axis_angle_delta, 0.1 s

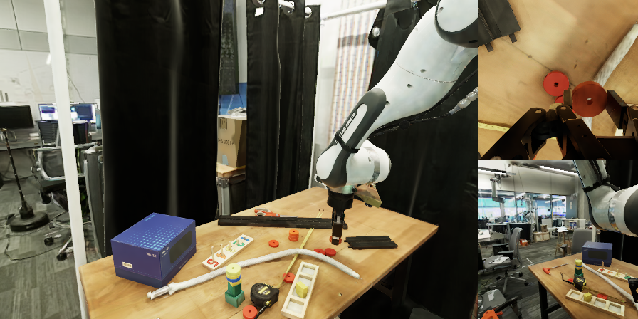R 439 -271 81, 2 -1 -100, -44 90 -2, 36. Camera 123 463 531, 69 -68 -25, -70 -71 -1

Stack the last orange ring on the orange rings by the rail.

position: 6.1 -0.5 0.1; rotation: 0.59 0.75 -0.31 1.5; gripper: 0.0
